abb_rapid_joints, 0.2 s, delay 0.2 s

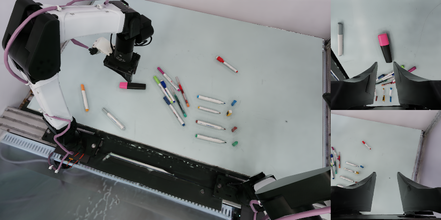R joints -48 69 59 -37 -61 -40, 285 -426 252, 87 32 -36, 33 -94 -5, 56. L joints -24 107 78 -73 -12 -115, 279 188 78, -11 27 -96, 99 1 -11, 39. Camera -80 -67 712, 38 12 -92, 30 -96 0
T_ROB_R: MoveAbsJ [-48.4,68.9,59.3,-37.1,-60.5,-39.5], vmax, fine, tool0;
T_ROB_R: g_MoveTo 55.7;
T_ROB_L: MoveAbsJ [-23.5,107.3,77.6,-72.9,-12.2,-114.6], vmax, fine, tool0;
T_ROB_L: g_MoveTo 38.7;

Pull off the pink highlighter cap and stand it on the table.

T_ROB_R: g_MoveTo 56.8;
T_ROB_L: MoveAbsJ [-23.9,106.6,76.2,-72.1,-13.4,-114.7], vmax, fine, tool0;
T_ROB_L: g_MoveTo 40.0;
